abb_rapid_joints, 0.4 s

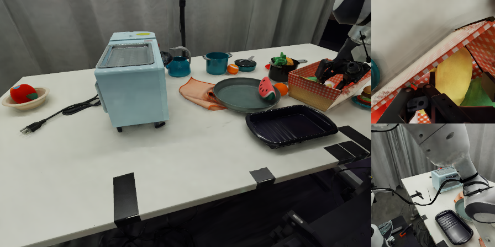R joints -28 18 -6 -131 20 157 -20, 469 -310 67, 16 1 -99, 50 86 9, 64. Camera 140 373 377, 73 -30 -61, -41 -91 -3
MoveAbsJ [-27.8,18.4,-5.8,-131.5,20.1,157.0,-20.3], vmax, fine, tool0;
g_MoveTo 64.1;

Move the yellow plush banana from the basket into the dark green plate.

MoveAbsJ [-29.2,23.7,-3.9,-128.5,21.7,159.2,-23.1], vmax, fine, tool0;
g_MoveTo 63.7;
